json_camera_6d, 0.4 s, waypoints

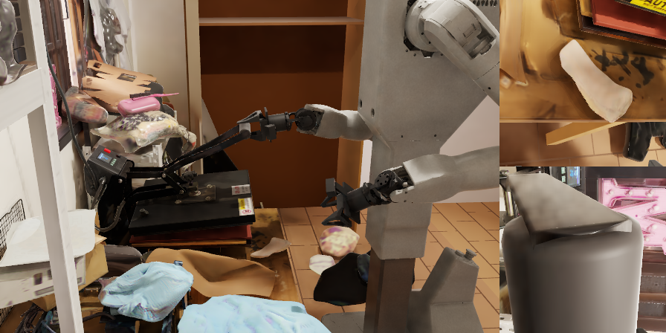R -27 -122 1623, -99 16 0, -15 -93 -34, 42. L 211 132 1395, -71 39 58, 7 -79 61, 55. Base. Camera 819, 0 -94 -34
{"right": {"position": [-0.027, -0.122, 1.623], "rotation": [0.060, 0.337, -0.940, -0.152, -0.927, -0.342], "gripper": 0.042}, "left": {"position": [0.211, 0.132, 1.395], "rotation": [-0.698, -0.477, -0.533, 0.070, -0.787, 0.613], "gripper": 0.055}, "base": [0.000, 0.000, 0.000]}

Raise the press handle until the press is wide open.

{"right": {"position": [-0.051, -0.165, 1.602], "rotation": [0.067, 0.334, -0.940, -0.158, -0.927, -0.340], "gripper": 0.041}, "left": {"position": [0.211, 0.131, 1.395], "rotation": [-0.697, -0.478, -0.534, 0.069, -0.787, 0.613], "gripper": 0.055}, "base": [0.000, 0.000, 0.000]}
